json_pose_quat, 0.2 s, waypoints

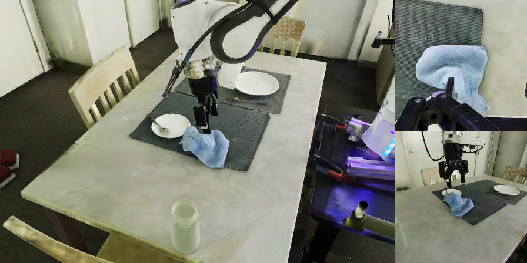R 501 251 159, -19 -4 -98, -11 99 -2, 83. Camera 264 914 703, 30 -71 -63, -92 -39 0
{"arm": {"position": [0.501, 0.251, 0.159], "rotation": [0.099, 0.056, -0.993, 0.013], "gripper": 0.083}}

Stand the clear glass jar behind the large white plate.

{"arm": {"position": [0.485, 0.343, 0.173], "rotation": [0.048, 0.035, -0.998, 0.002], "gripper": 0.088}}
